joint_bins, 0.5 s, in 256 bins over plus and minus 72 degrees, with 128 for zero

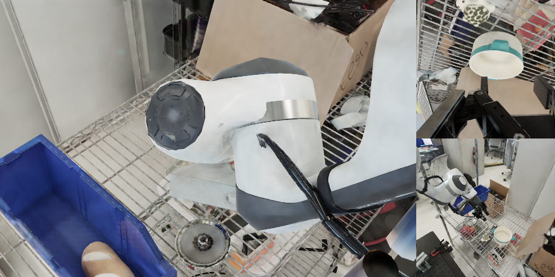R joints 51 39 -34 -110 -32 138 106, 630 86 157, 24 -61 -75, 87 48 -11, 58. Camera 293 483 718, 50 -46 -73, -68 -74 0

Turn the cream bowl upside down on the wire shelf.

132 140 122 129 126 133 142 166
